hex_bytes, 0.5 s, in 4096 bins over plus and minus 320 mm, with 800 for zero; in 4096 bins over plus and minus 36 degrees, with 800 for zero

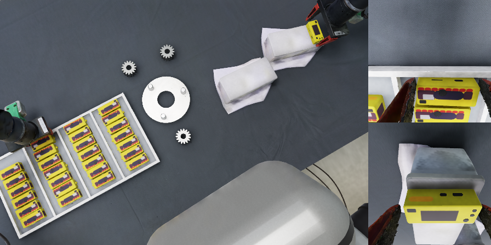R 355 835 404, -26 96 -7, 27 0 -96, 71. L -397 891 111, -1 100 0, 88 1 48, 60. Camera 919, 0 98 18, 100 0 0

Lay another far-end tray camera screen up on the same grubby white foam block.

77981077181C76577D25F80C8647236DA7547E8758
